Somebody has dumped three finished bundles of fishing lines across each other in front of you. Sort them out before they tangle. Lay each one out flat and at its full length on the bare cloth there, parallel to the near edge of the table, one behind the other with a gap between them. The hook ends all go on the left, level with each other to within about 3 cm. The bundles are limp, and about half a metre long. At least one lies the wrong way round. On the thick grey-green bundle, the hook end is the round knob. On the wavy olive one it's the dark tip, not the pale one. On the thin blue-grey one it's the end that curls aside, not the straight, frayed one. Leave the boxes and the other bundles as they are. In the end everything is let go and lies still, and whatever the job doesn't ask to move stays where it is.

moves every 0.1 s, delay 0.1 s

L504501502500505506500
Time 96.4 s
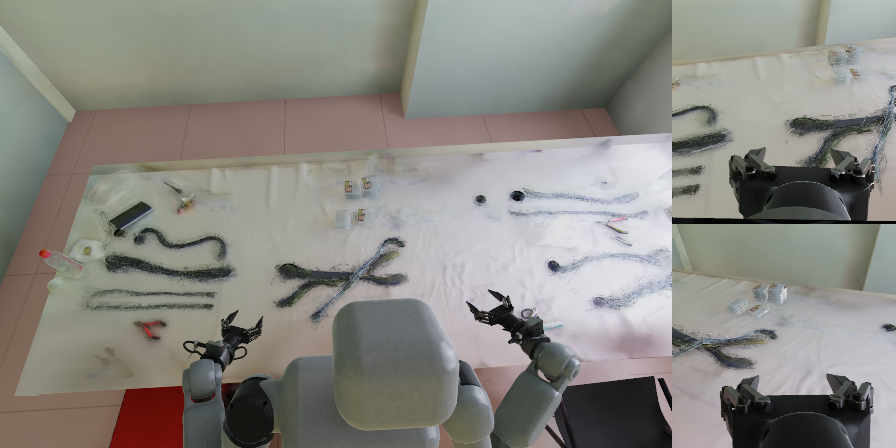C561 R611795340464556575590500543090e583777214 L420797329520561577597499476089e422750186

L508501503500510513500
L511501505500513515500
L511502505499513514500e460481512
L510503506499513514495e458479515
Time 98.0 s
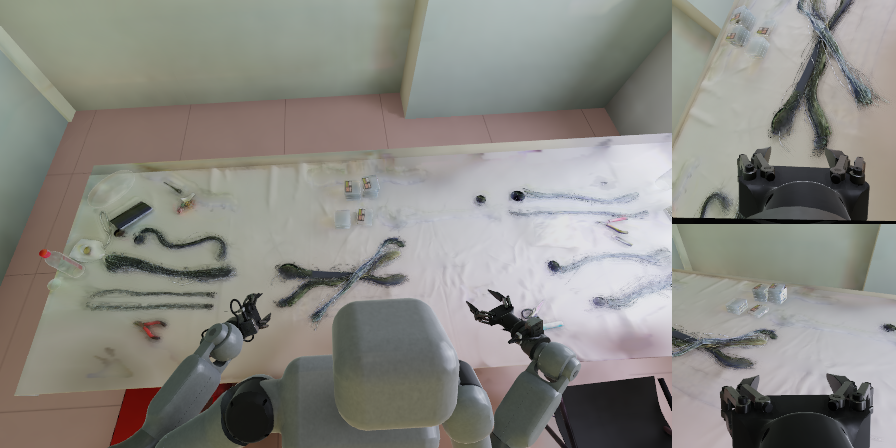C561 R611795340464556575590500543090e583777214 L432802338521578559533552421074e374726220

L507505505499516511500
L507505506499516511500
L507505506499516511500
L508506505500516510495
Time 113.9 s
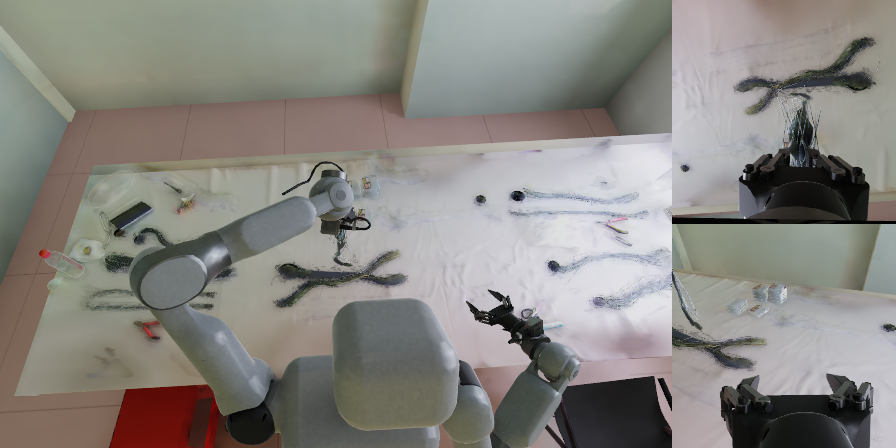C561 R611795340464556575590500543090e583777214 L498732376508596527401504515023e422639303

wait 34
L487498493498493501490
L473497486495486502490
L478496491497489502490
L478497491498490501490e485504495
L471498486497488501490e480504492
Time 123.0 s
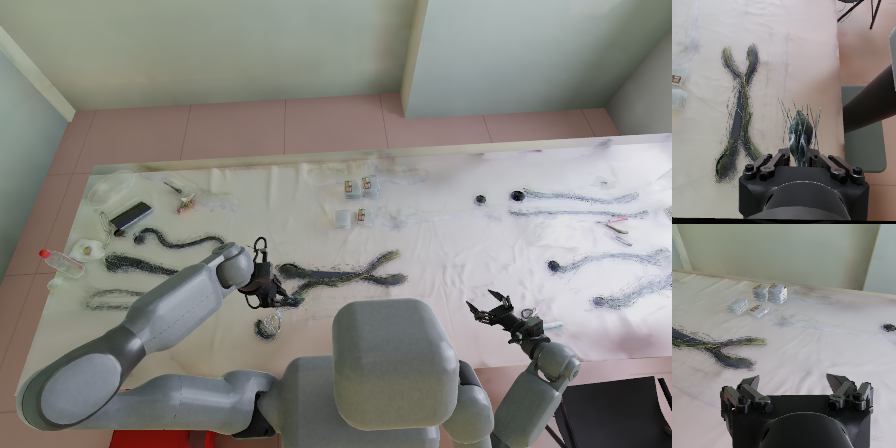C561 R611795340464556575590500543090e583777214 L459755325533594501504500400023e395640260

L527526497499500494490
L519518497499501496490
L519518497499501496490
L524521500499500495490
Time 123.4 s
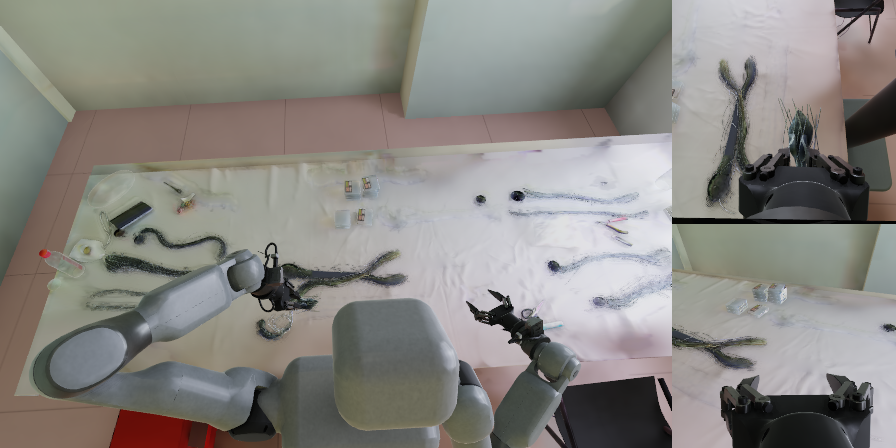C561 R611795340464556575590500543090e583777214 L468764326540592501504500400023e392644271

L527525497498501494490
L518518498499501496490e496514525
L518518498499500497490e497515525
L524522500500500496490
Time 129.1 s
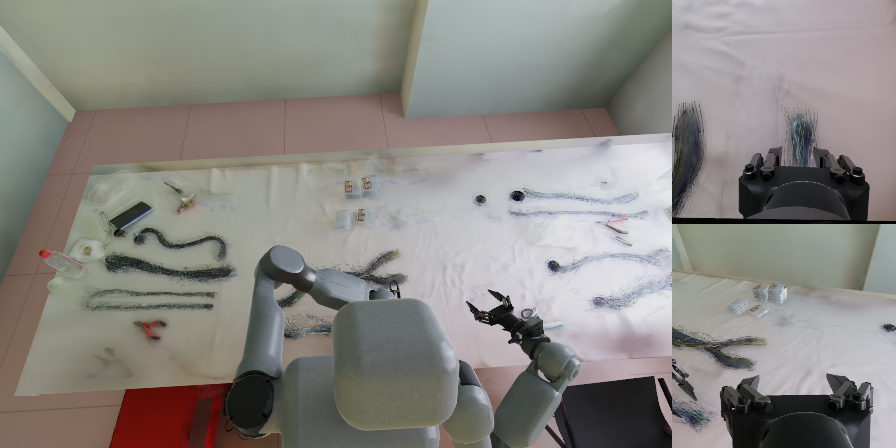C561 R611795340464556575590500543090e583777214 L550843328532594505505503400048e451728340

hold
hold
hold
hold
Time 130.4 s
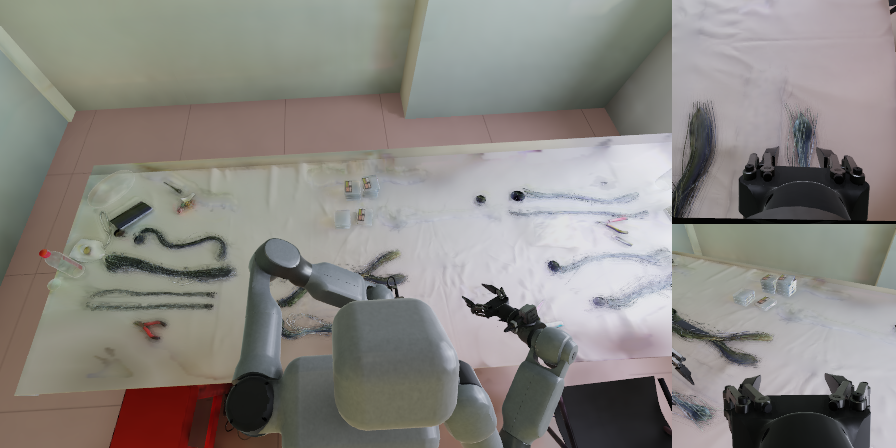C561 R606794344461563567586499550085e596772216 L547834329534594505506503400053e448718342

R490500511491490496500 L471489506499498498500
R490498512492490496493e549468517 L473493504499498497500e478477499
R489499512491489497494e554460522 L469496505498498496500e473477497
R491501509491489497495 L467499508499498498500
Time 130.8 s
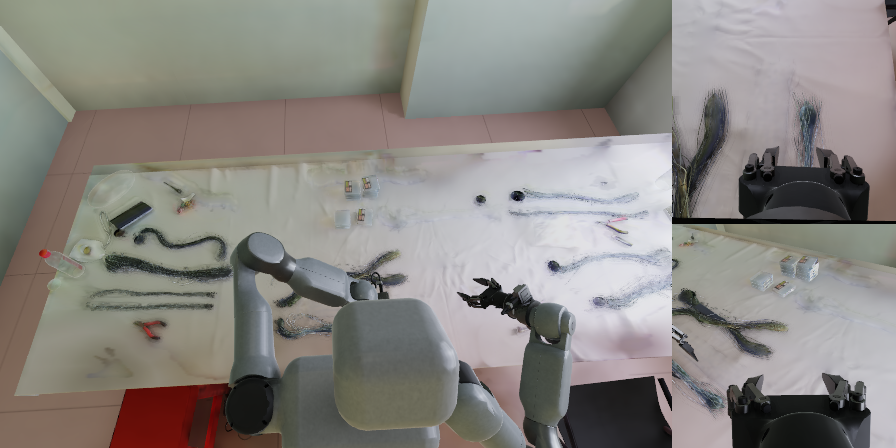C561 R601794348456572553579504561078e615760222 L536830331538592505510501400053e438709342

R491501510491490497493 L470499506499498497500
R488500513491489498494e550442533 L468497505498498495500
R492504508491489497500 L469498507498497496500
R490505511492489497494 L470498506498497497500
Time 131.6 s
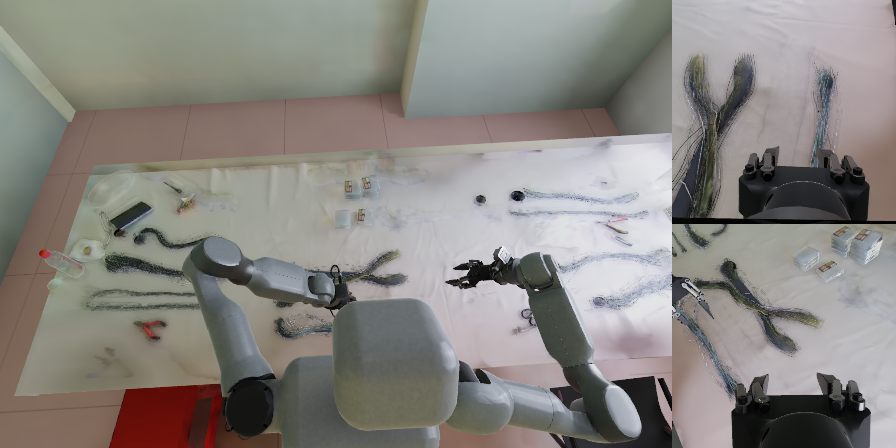C561 R590795358448582523558514581065e642727250 L512829337547588504516495401053e414701334

R488512514496488495500 L471500507499497499500
R489512516497488494500 L470501506499497500500
R484515519498486494500 L469499507499498500500
R488517514497487493500 L470501508499497501500
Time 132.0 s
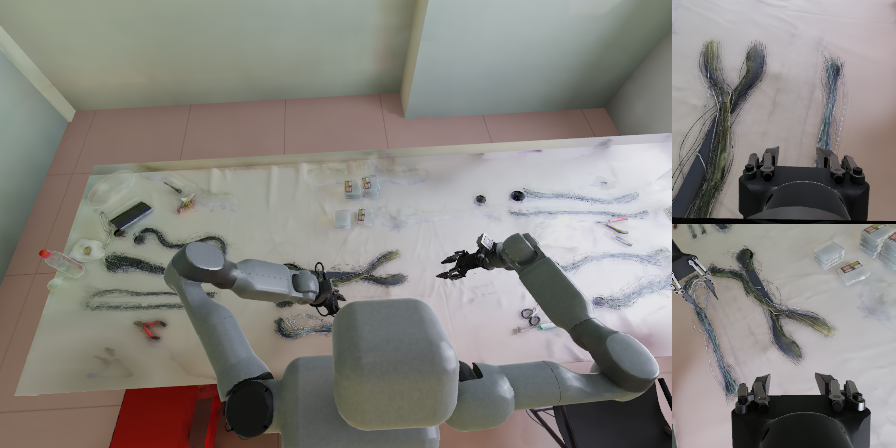C561 R583799365447584512544514589061e644704272 L500828339549587504520493402053e405698329

R487520513498487494500 L472501509499497501500e480498486
R482522518500486495500 L468501509499497502500e479498485
R483519516501488495500 L470502510499496502500
R482520516501488495500 L472502510499496503505
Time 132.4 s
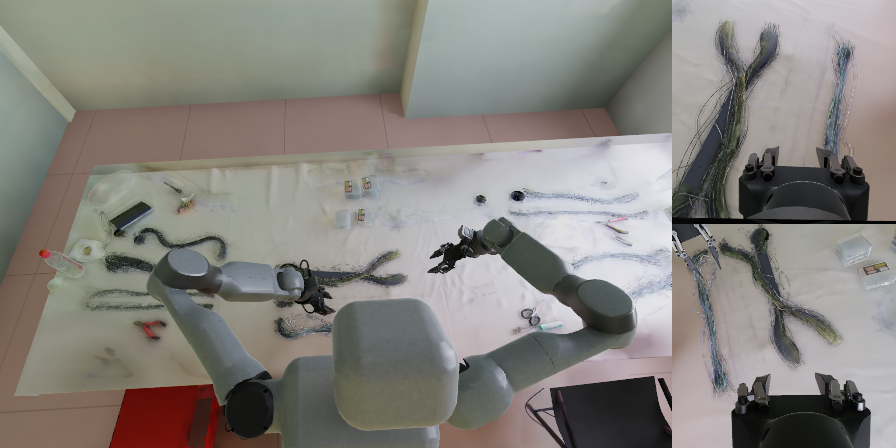C561 R576806372452588503528512595061e636690295 L488829342547588504524492403053e397696323

R481521518502487495500 L468503510499496504505
R481520517502488495500 L470503510500496504500
R481520517502488495500 L469504509500496506500
R480522519503488495500 L468504509499496507500
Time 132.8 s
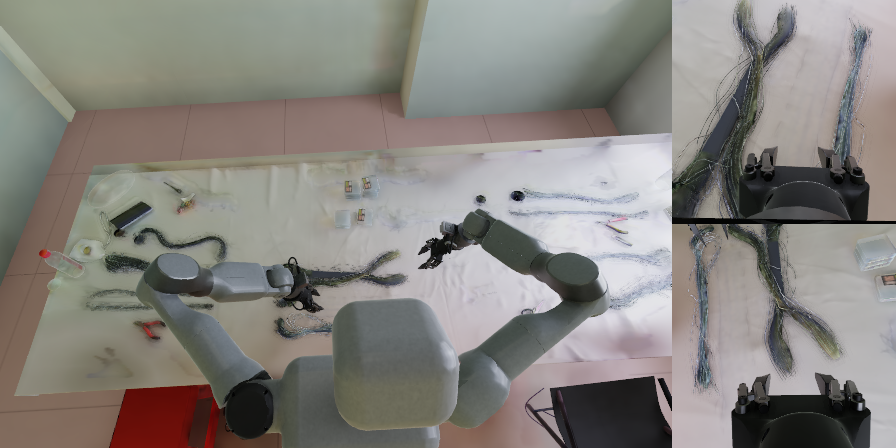C561 R569813378457590498512508599061e626688310 L477830345542591505529492405057e393694320

R480520518503489495500 L471503509499497506500
R480521517502488495500 L470504509500496506500
R479522520503486496500 L467505510500496507500e494497494
R480520518502488496500 L470504509500496506500
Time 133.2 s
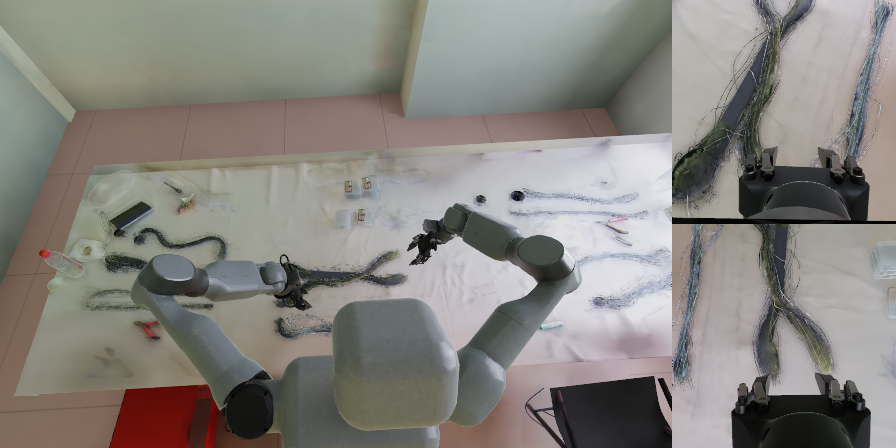C561 R561821386463593496496503600061e616691323 L465832348533594506534494406057e392692318

R481520516502489496500 L472503509501496506500
R482519516502489496500 L472504508500496506500
R483517514501490497500 L476504507500497505500
R487512510501493498500 L483502506500497504500e506491503
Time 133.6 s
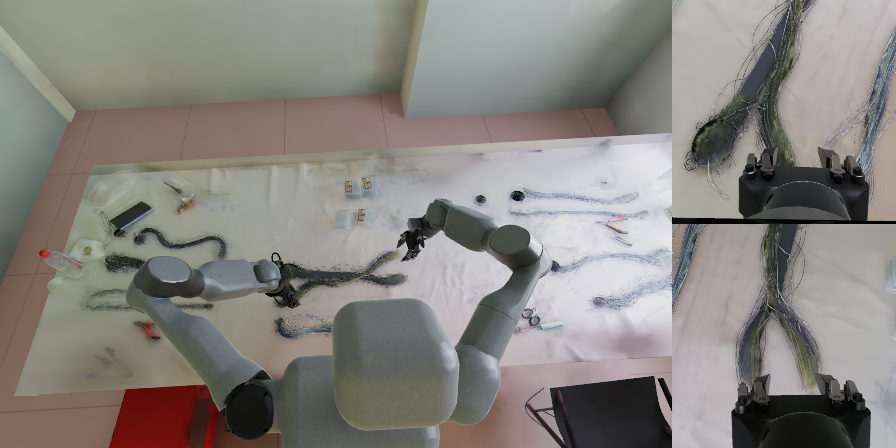C561 R554828392469595494480500598061e605695332 L454834351525597507539497408057e391691317

R491510508501494498500 L486502504500498503500e508490505
R492508508500495498500 L487501505501499503500
R492507507500496499500 L487502503500498503500
R492506506501496499500 L490501502
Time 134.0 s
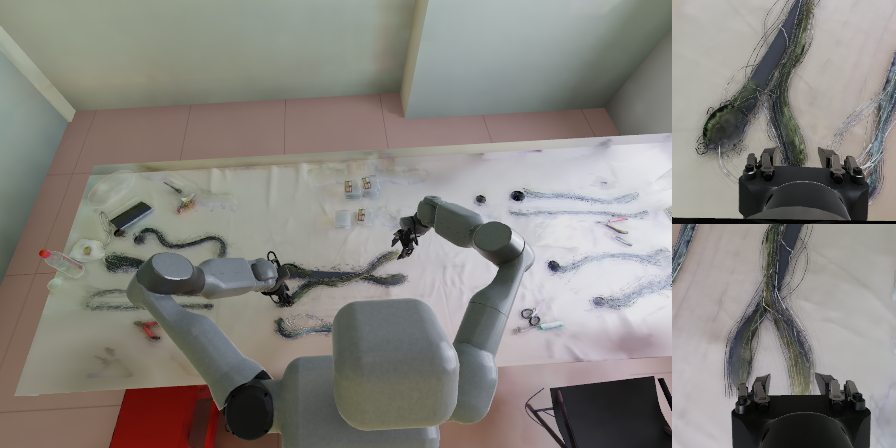C561 R551832396472596492473500596061e598698337 L448834352520598508541499409057e393689318

R495506504501497499500 L492501503500499501500
R495504504500497499500 L493501503501499501500e508493505
R498502503 L495500502e509492506
R497502503 L495500501500500502500
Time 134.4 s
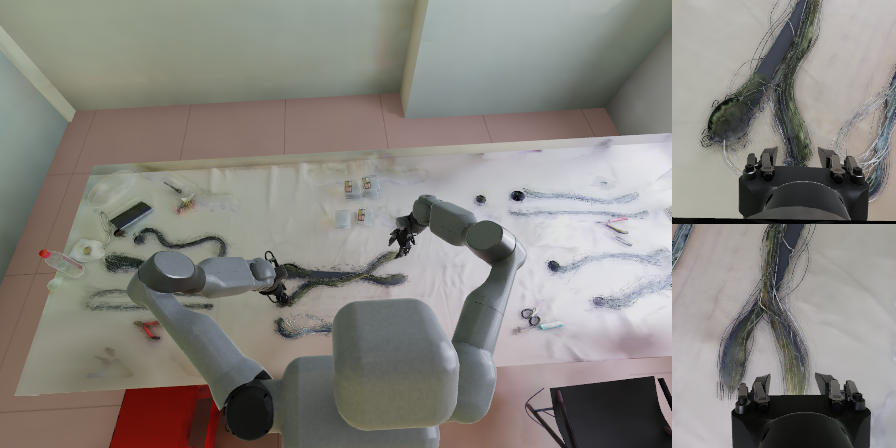C561 R549834397473596491469500595061e595700339 L446835353519598508543499410057e394687318

R497503502500498500500 L495501500
R496504502 L495501501500499501500
R497503503501498499500 L494501502
R498502502 L496500502e504496502
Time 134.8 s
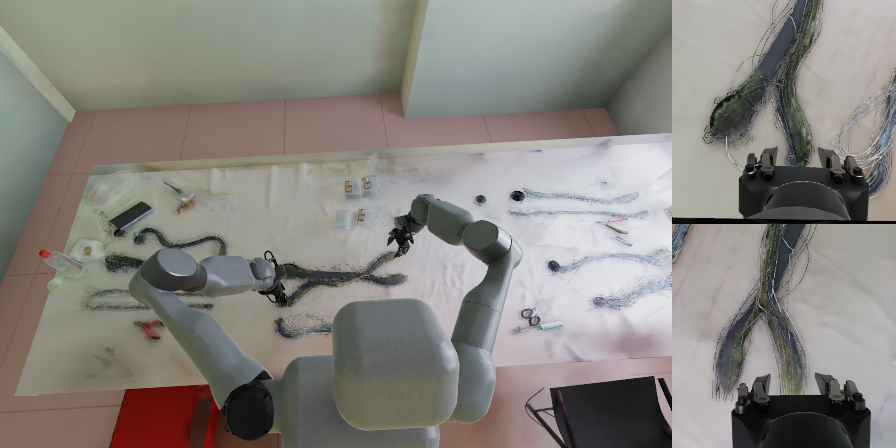C561 R548835398474596491467500594061e594701339 L444835353517598508543500410057e395686319

L497500501e504496502
hold
hold
hold
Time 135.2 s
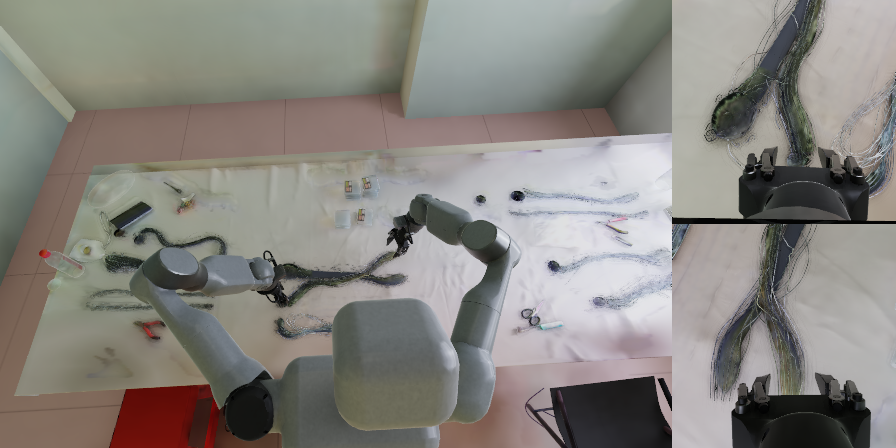C561 R548835399474596491466499594061e593702340 L443835353517598508543500410057e396685320

hold
R500502499 L500502500
R500503499 L500504499
R500504498 L501506498
R500504499 L501506498
R500505499 L501505499
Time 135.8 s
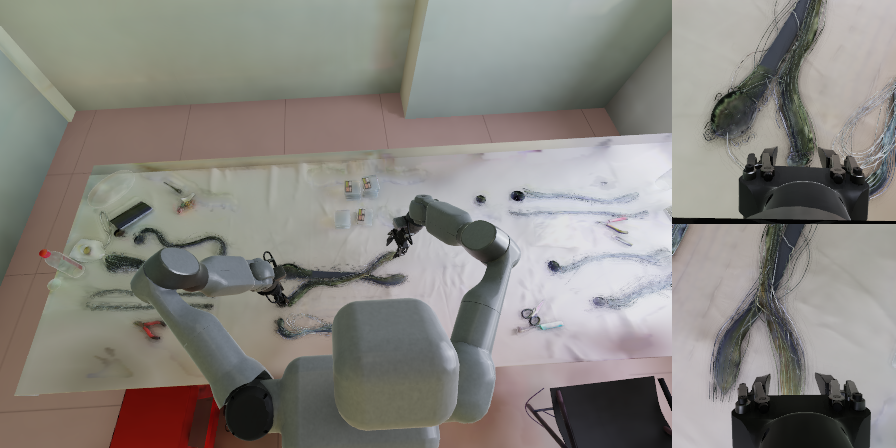C561 R548836398474596491466499594061e593702340 L443836353517598508544500410057e396686320

R500505500 L501505499e506501505
R500504500 L502506499e507501506
R500504500 L500506498
R499504500 L500506498
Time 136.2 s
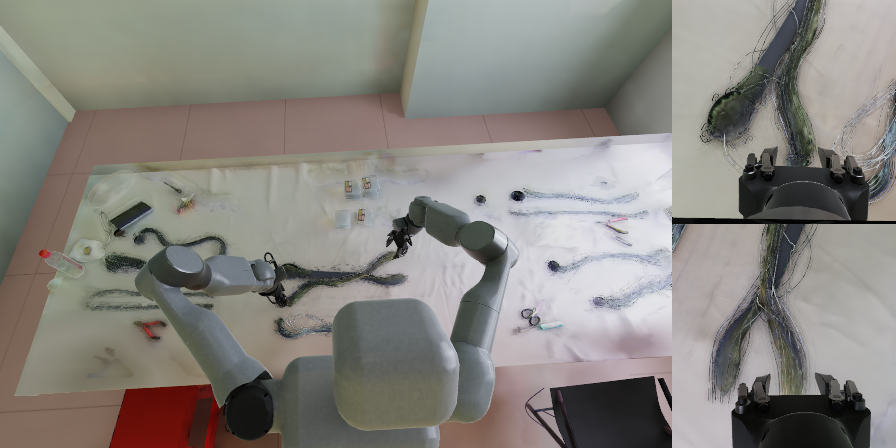C561 R547838398474596491466499594061e592703340 L444838353517598508544500410057e398687322

R499504500 L500506498
R500504500 L501506498
R500504500499500501500 L501506499
R500504500 L501506499500500501500
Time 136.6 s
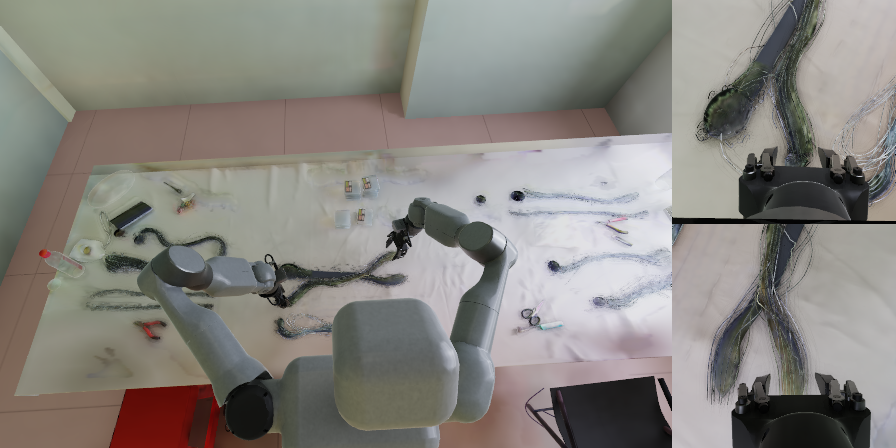C561 R547839398474596491466500594061e592704340 L443841352517598508544500410057e398689323

R499504500 L501505499
R498503500 L502505499
R498503500 L501506499
R499503500 L502505499
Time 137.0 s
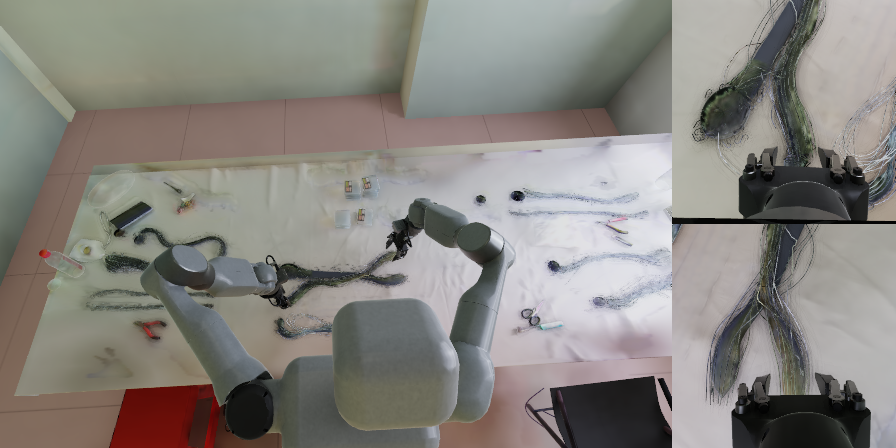C561 R548841397474596490466500594061e591706341 L444843352516598508544501410058e399690324

R499503500 L502505499
R499502501 L501505500
R499501501 L501506500
R499501501 L501506500
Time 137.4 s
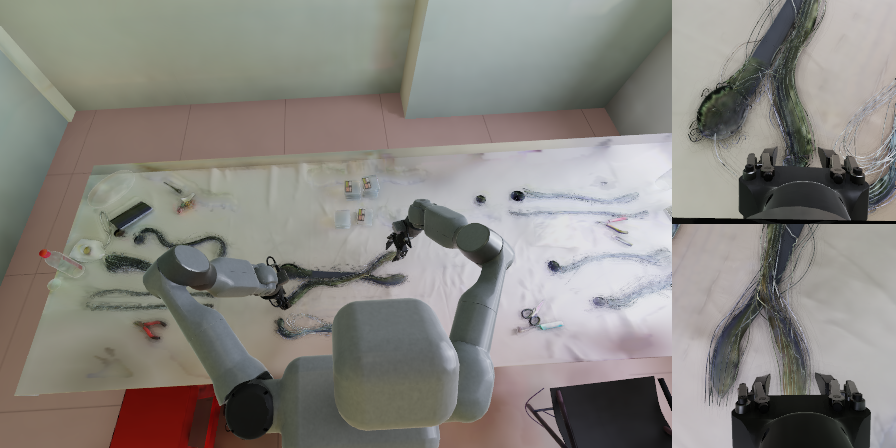C561 R548842397474596490466500594061e591707341 L444845352516598508544501410058e399692324

R499502501 L501506500
R499502501 L501506500
R498502501 L501505500
R498502501 L501502500
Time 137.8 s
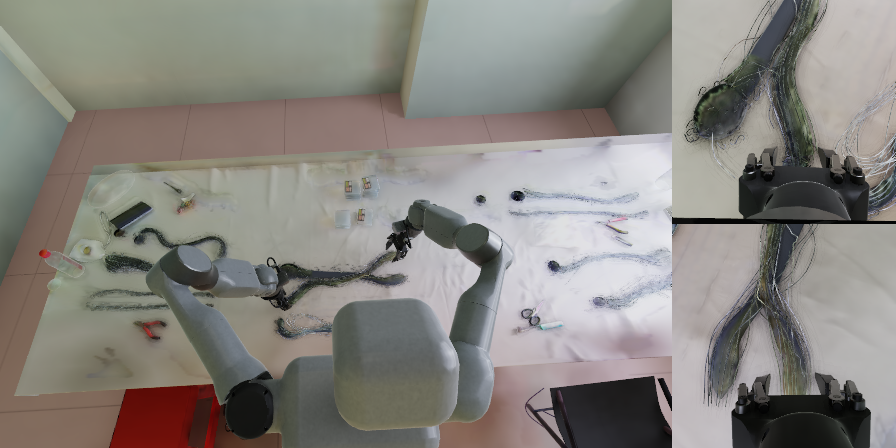C561 R547843397474596490466500594061e591707341 L444847352516598508544500410058e400693325

R499504501
R499505501
R499505501
R499505501
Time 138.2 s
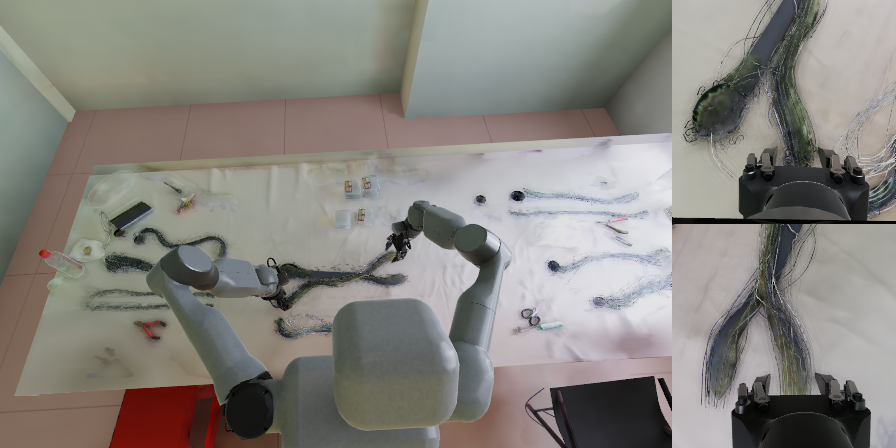C561 R547845397474596490466500594061e590709341 L444847352516598508544500410058e400694325

R499505501
R499505501
R499505501
R499505501
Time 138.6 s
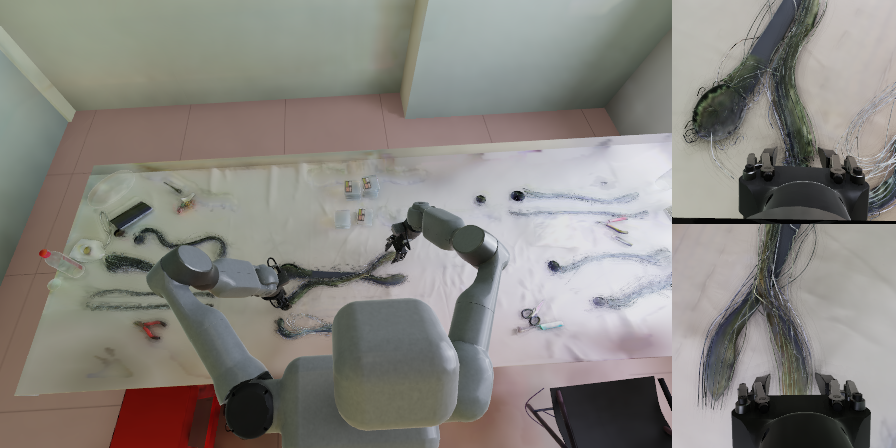C561 R547847397474596490466500594061e590710341 L444847352516598508544500410058e400694325

R499505500
R500500500
R500500500
hold
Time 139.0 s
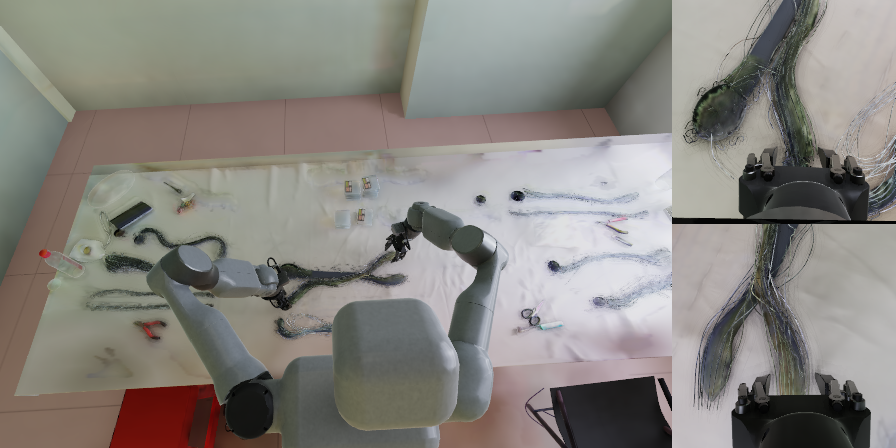C561 R547847398474596491466500594061e589711341 L444847352516598508544500410058e400694325

hold
R500500500
R500499500
R500499500500500500460 L500500500500500500460
R500499500500500500460 L500500500500500500460
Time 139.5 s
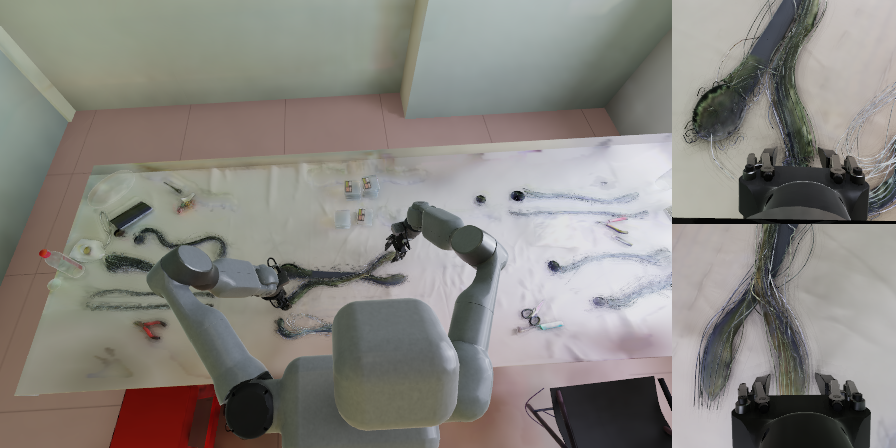C561 R547847398474596491466500594056e589711341 L444847352516598508544500410052e400694325

R500499499500500500460 L500500500500500500460
R500499499500500500469 L500500500500500500469
R501499499500500500472 L500500500500500500469
R501499500500500500472 L500500500500500500469
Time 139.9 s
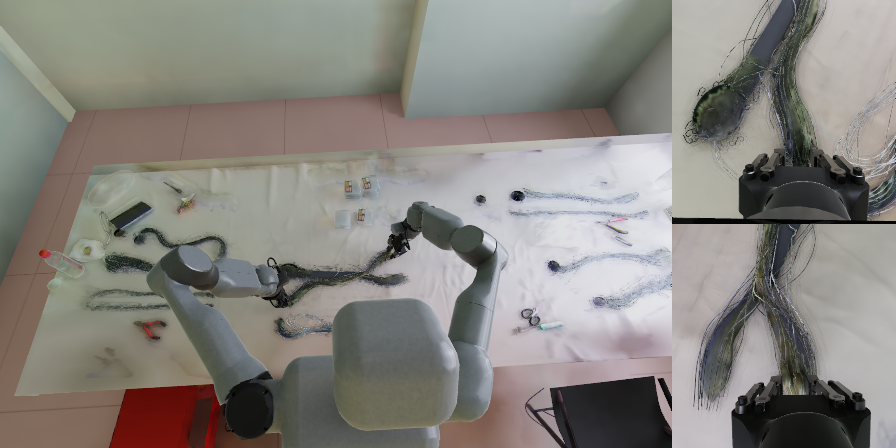C561 R547847398474596490466500594028e589711341 L444847352516598508544501410033e400693325

R501500500500500500472
R501477501 L500477501
R501454501 L500454501
R502447510501504500490 L502450519502503500490
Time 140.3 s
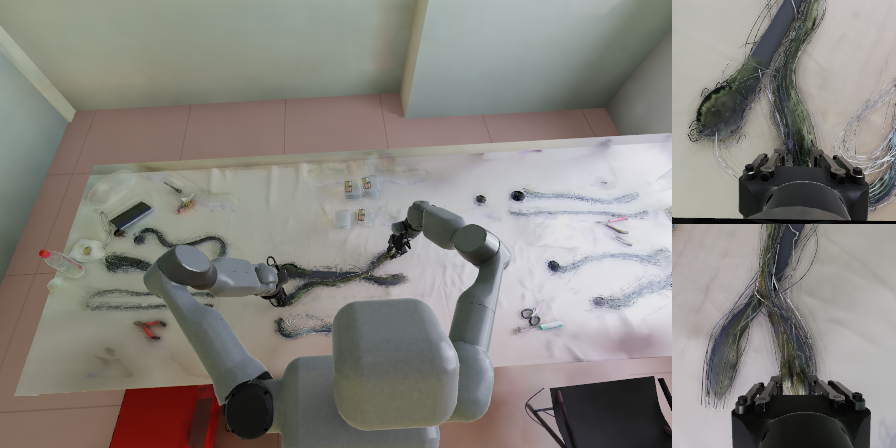C561 R547842397474596490466501594028e591708341 L444841353515598508543501410033e400690324

R504455515501506500490 L502459531502506500490
R502476509501504501490 L499478524502504500490
R500491504 L497492512
R499499498 L498500499
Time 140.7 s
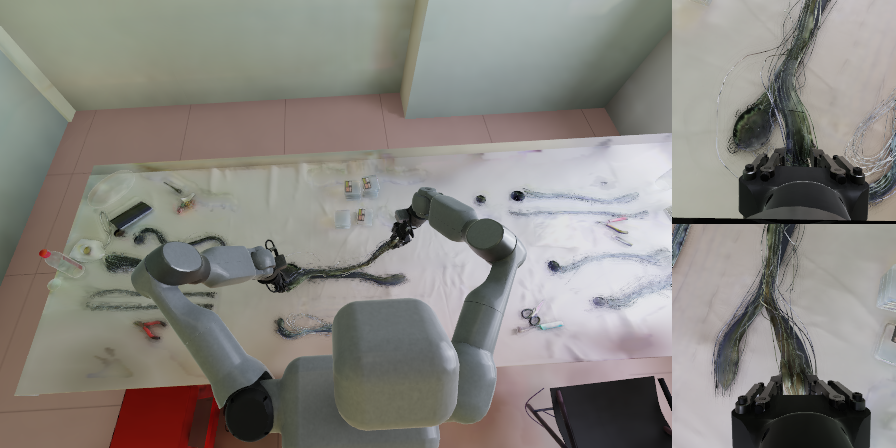C561 R549828401474596492471500596028e595698339 L444828361516598510538503408033e400680321

hold
hold
hold
hold
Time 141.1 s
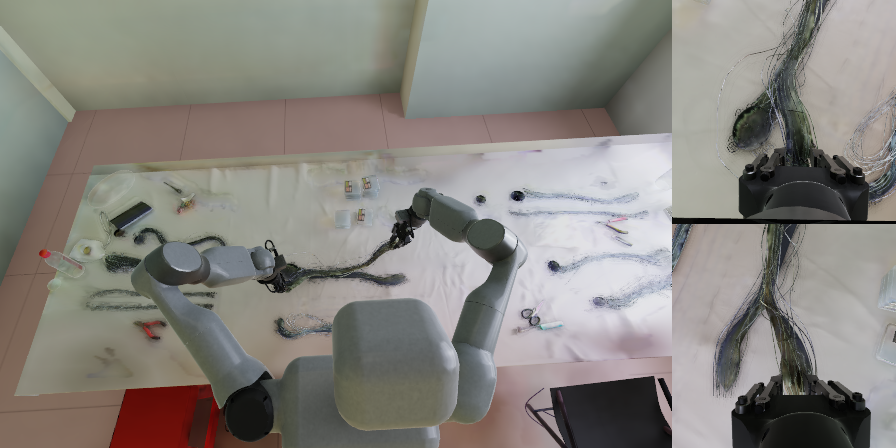C561 R549828401473596492471500596028e595698338 L444828361516598510539503408033e400680321

hold
hold
R502497506500503500490 L500497515500502500490
R505494511500506500490 L500494529501505501490
R507492514500507499490 L500491541504506501490
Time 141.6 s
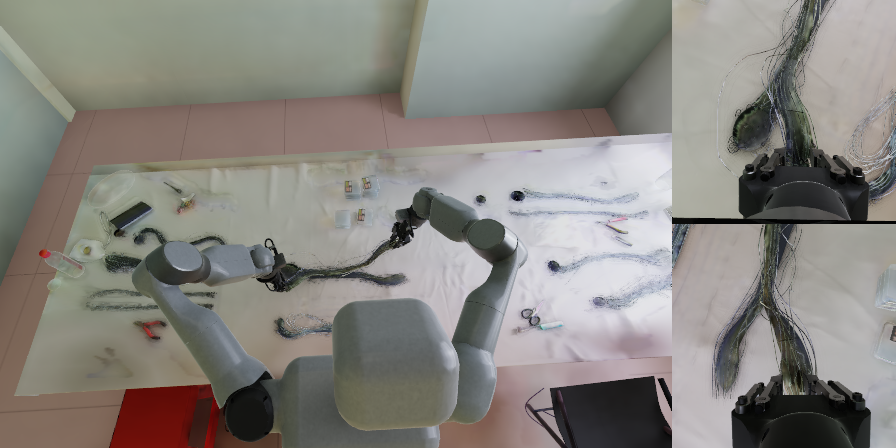C561 R549827402473596493474500597028e595698338 L444827364516598509537502407033e401679322

R505495509500505499490 L500495526503503500490
R503497508500503500490 L499498525502503501490
R503498508500504500490 L501500530501506501490
R505499509500505500490 L501498541503506501490
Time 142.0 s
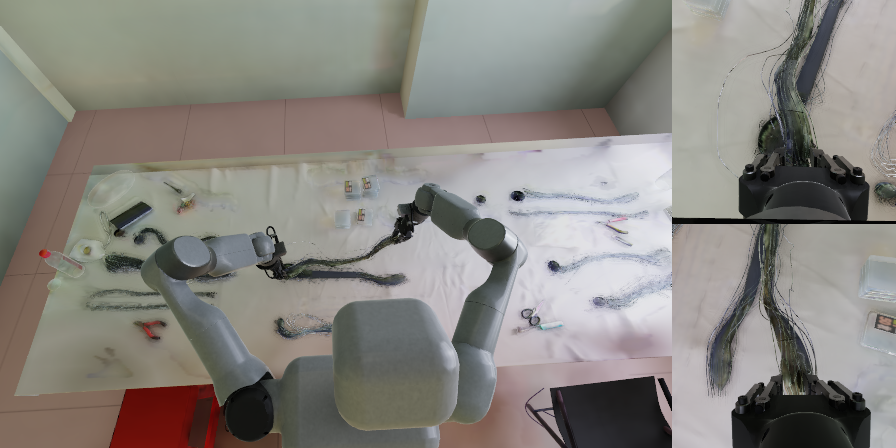C561 R551825406473596495481500598028e595698338 L444826375516598510530505405033e405680325

R503500505 L499498528502503500490e505508506
R503502506500503500490 L500500526502504500490e504510506
R504503508500505500490 L500503532502505500490
R505503509500506500490 L501502540503505501490
